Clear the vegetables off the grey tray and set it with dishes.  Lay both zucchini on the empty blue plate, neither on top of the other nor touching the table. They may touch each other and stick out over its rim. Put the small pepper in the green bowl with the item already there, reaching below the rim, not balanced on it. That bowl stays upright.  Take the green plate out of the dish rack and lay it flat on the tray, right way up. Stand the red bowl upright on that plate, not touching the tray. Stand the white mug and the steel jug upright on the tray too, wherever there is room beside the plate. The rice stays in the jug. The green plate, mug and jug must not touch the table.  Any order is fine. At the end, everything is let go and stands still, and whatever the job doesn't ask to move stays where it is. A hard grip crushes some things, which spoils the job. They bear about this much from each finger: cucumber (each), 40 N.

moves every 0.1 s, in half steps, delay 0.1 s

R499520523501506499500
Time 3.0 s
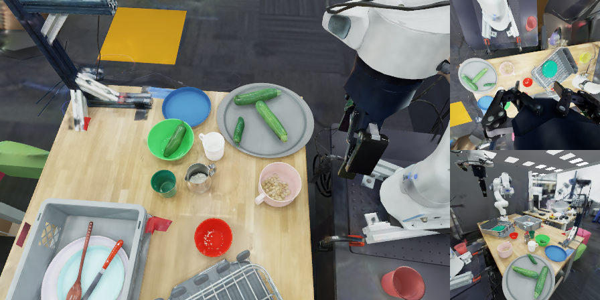C563 R546601300500598479477480405088e665546313

R497538544501510499500
R495556565504516499500
R492566579506520500500
R493570583507520502500
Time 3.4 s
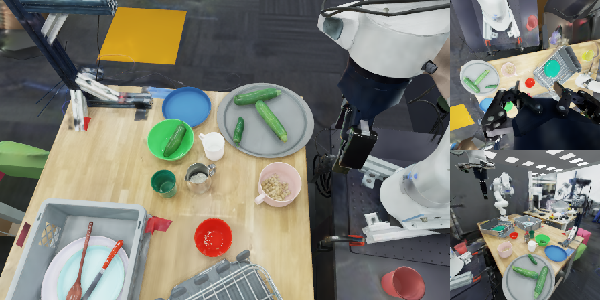C563 R546607306501598479471481406088e665546312

R495570582508520500500
R496568581508518500495
R495568579508518500495
R495570579507518502494
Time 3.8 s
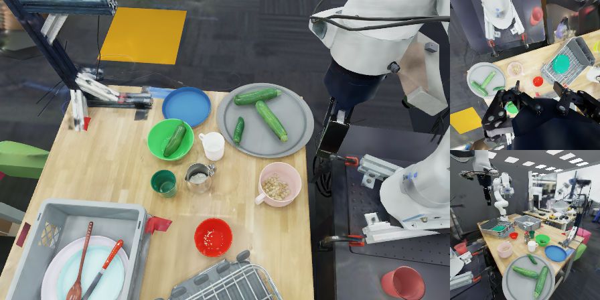C563 R545617317500598482462483409083e664546311

R495570579506518500500
R495570579506518500495
R495570579507518499500
R495570579508518500494
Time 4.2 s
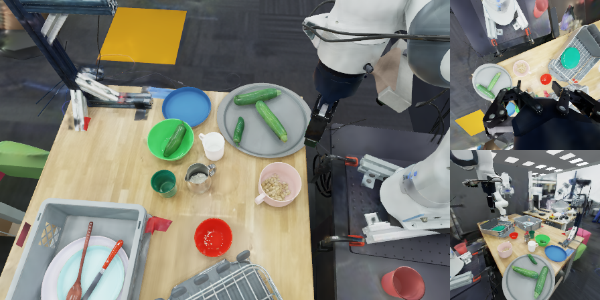C563 R545627328499599484453485413078e661545310

R495572579508518500500
R495572579508518500500
R495572579507518499500
R496572578507518499495
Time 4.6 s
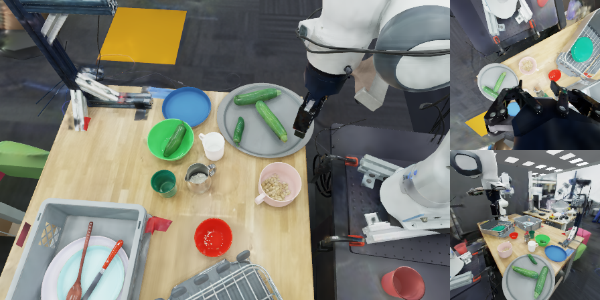C563 R544638338498599486446487417076e656543310

R496572578507518499495
R496574578507518499500
R496574578509518497500
R496574578509518497500
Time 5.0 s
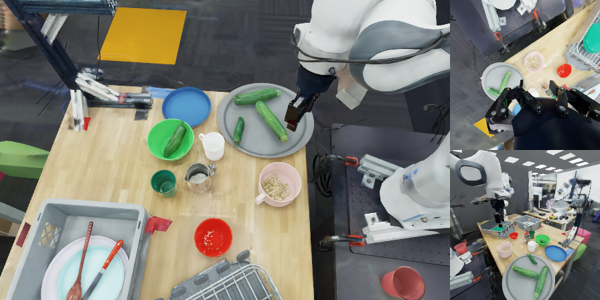C563 R543648348498599488439489421071e649541312

R495576576509518497500
R496576575509518497500
R496576575507518496500
R496576575507520496500
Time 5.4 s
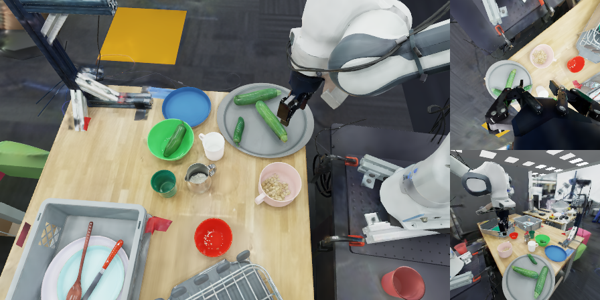C563 R543659358498600491433492426071e639539315

R496576575506520497500
R495576576509520497500
R495576576509518497500
R493576578507518496500
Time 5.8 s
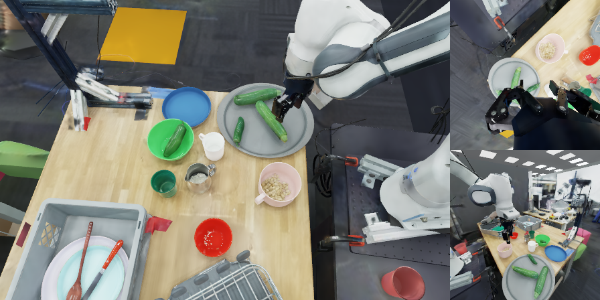C563 R543670367498600493427493432071e628539320

R492576576507518496500
R489576579507518496500
R486576579506518497500
R486578579506518497500
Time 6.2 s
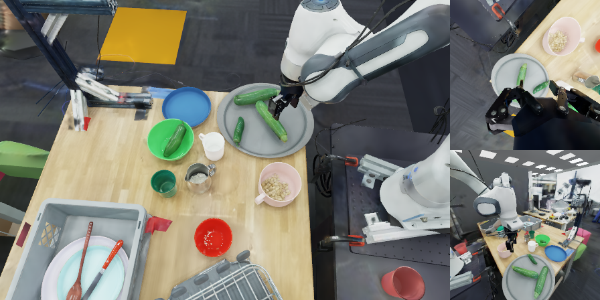C563 R543682376499600496422496438071e617540326

R485578577504520499500
R485576572504520499500
R484568565504518499500
R484558556503516500500
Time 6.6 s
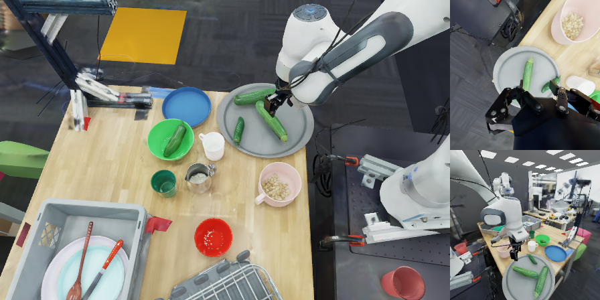C563 R543692385500600498417499444071e606544332

R485538539503512500500
R486530535501510501500
R486524532501510501500
R488522531501510501500
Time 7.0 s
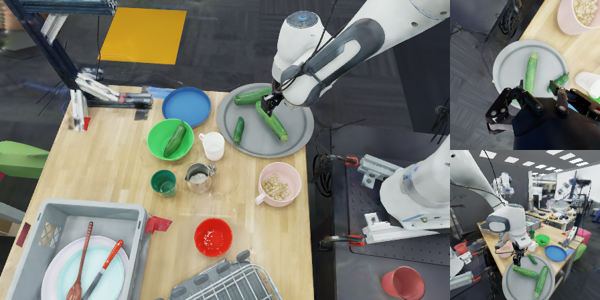C563 R543698389501600499415500447071e599547336

R489520529501508501500
R489518527501508501500
R491518525501508501500
R489518524500506503500
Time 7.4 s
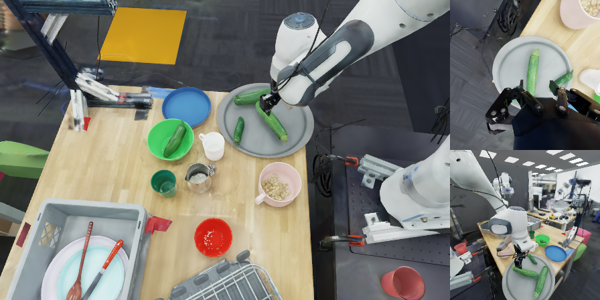C563 R543701391502600499414501449071e596549338

R489518524501506504500
R489512521501506504500
R490508515
R490504512
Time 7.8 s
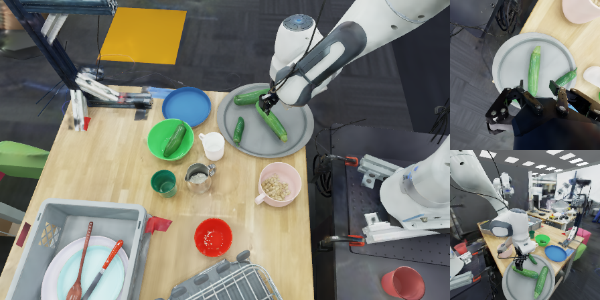C563 R543703393501600500413501451071e594550339

R490500510
R490500510
R490500510
R491500508
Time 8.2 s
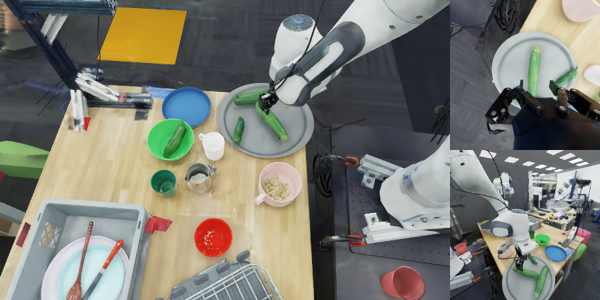C563 R542703394501600500413500452071e594550339

R494502505
hold
hold
hold
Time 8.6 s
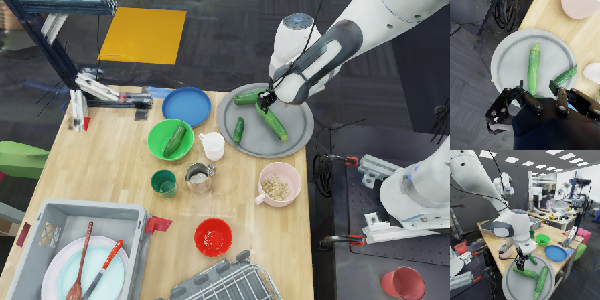C563 R541703394500600500412500452071e594551340

hold
hold
hold
R503524497
R502550496
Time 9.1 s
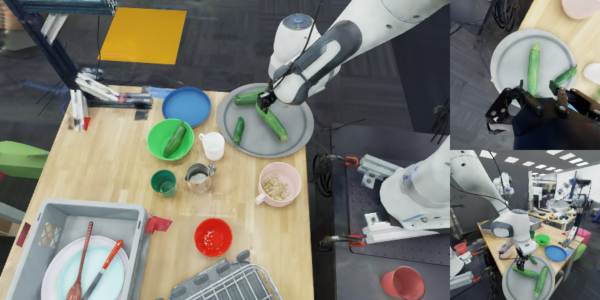C563 R541703394500600500413500451071e593552341

R503574494
R506590495
R503590497
R501584501
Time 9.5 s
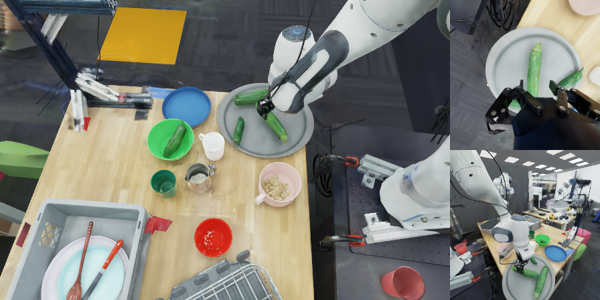C563 R542714393499600500413499451071e588556344

R498566504
R497552506
R494536505
R494524505
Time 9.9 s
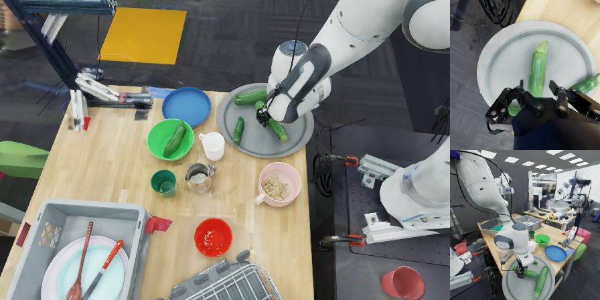C563 R542723393500600500413500451071e582562348

R494514503
R497506503
hold
hold
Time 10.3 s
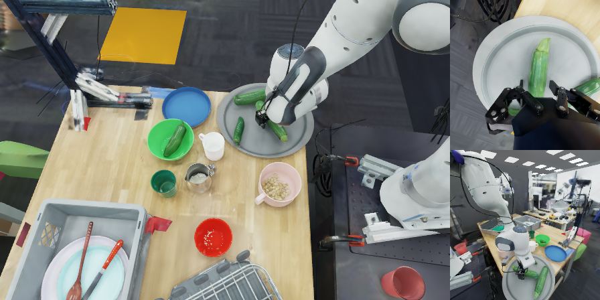C563 R542725393500600500413500451071e581564350

R500500500500502500460
R500500500500502500460
R500500500500500500460
R499500499500500500460
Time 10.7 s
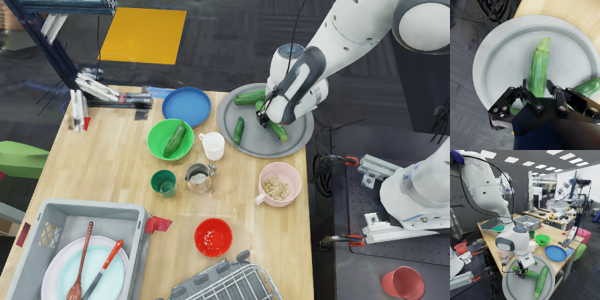C563 R542725393500600500412500452048e581564350

R499500499500500500460
R500500500499500499460
R500500500499500499460
R500500500499500499460
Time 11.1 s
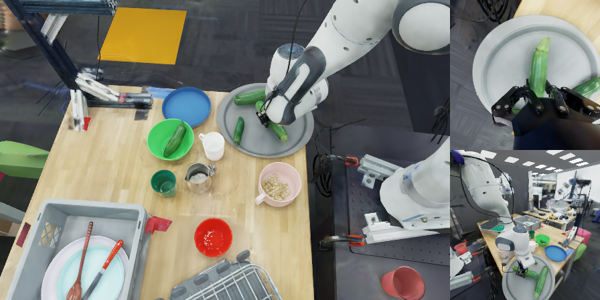C563 R542725393500600500412500452043e581564350

hold
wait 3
R497452500
R496404501
R473382503501486499490
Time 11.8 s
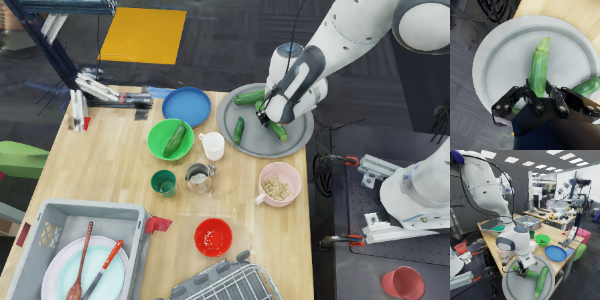C563 R541723394501600499412500452043e582562348

R452370501501472499490
R434396499500462497490
R424428500502456496490
R421460506500460494490
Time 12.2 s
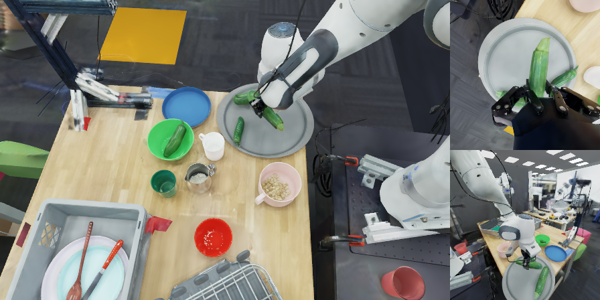C563 R531708395501600498421499439043e586557343

R418482512500466494490
R427494513500464494490
R437502515502456493490
R439504516502450493490
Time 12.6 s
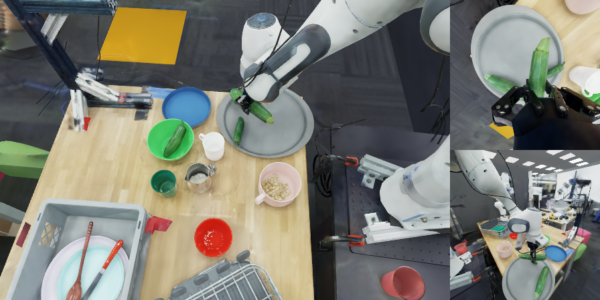C563 R520705395502600497433500426043e583559343

R433502516502446493490
R420500517502444493490
R412498520502444493490
R406498523502444493490
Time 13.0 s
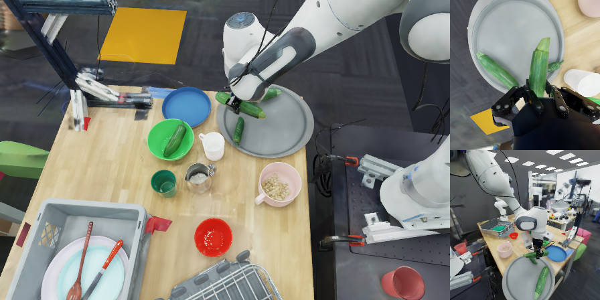C563 R509705396505600498455501411043e579563345

R403500525502446493490
R402500527500446494490
R402502527500446494490
R404502527502444493490
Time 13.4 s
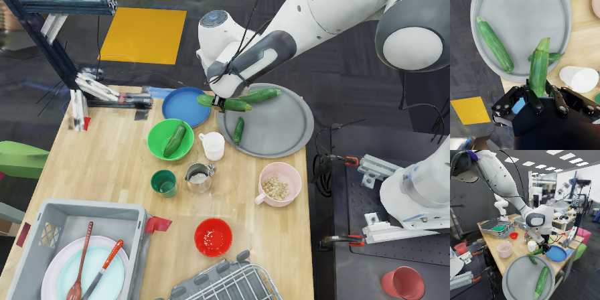C563 R495704397508600499481500402043e573570347

R406502528502444493490
R419504527502444493490
R428506526500446494490
R433516525502458496490
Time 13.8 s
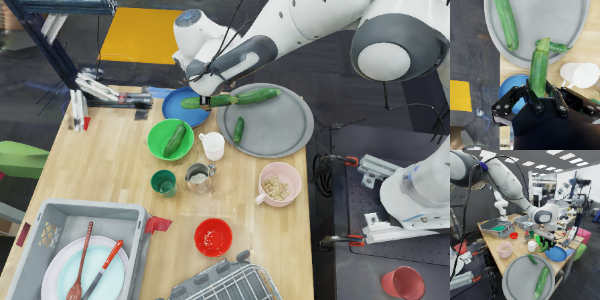C563 R483704399510599500508499400043e568579349

R436524525502470496490
R440528524503478497490
R454522521504486499490
R465524519504488499490
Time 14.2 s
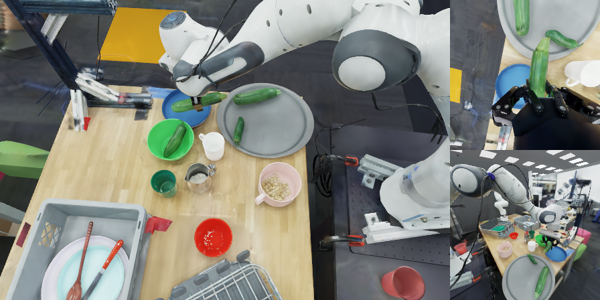C563 R475708401511599500520498402043e564587351

R474522516506490497490
R478520515506490497490
R481518512504492499490
R483516511504492499490
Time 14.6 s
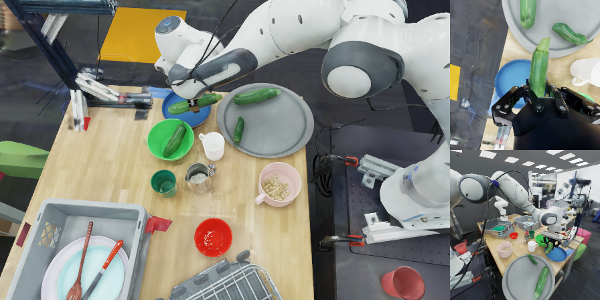C563 R473712402511599501524498403043e562593352

R484514509504492499490
R484514509504492499490
R484514509506494497490
R488508508506494497490
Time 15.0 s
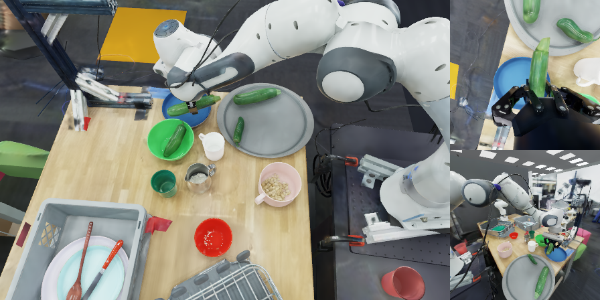C563 R471714402511599501526498403043e561596352

R490504507506496497490
R493498507504496499490
R493496507504496499490
R494494505504496499490
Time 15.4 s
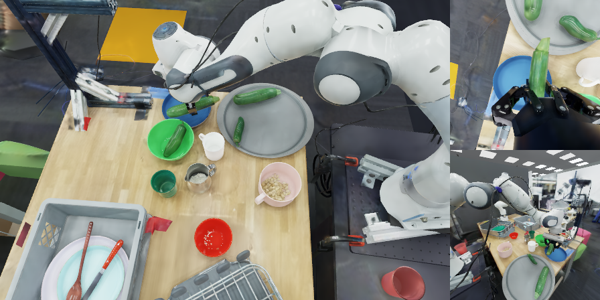C563 R471715402512599501526498403043e560598353

R494494505504496499490
R496496504
hold
hold
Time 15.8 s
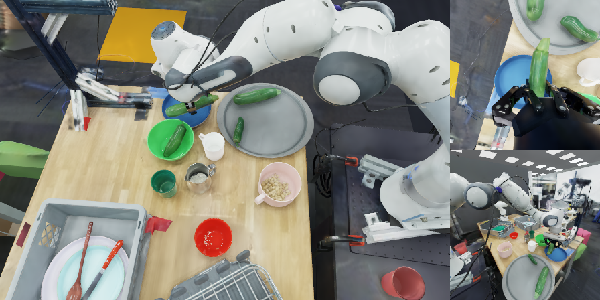C563 R470714403512599502528499404043e560598353

hold
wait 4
R497522503
R494546505
R494556505
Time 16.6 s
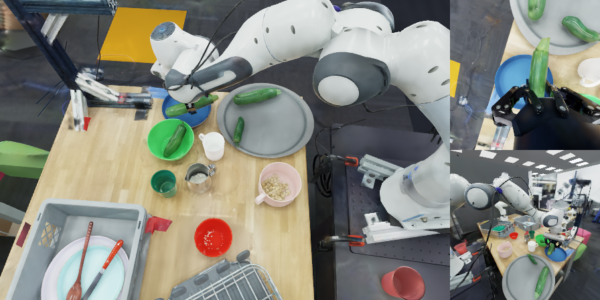C563 R470716403512599503528499404043e560600353

R493558507
R491546505
R490532507
R488516508
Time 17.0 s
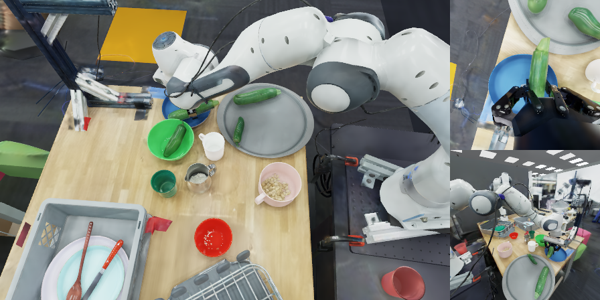C563 R470724403514599502528498404043e559605353

R490508507
R493506504
R494506503
R496506504504502502515
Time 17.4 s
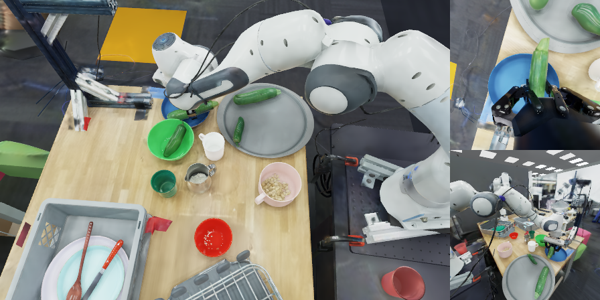C563 R470724403513599502528498404043e559607354

R496506504504502502515
R497506503504502502515
R497506503501502501508
R499506501
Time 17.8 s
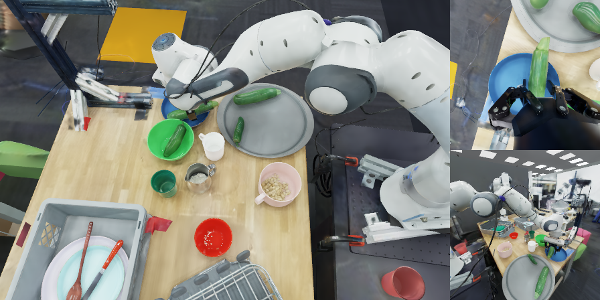C563 R469724403512599503528499404058e559607353

R500504503
hold
hold
hold
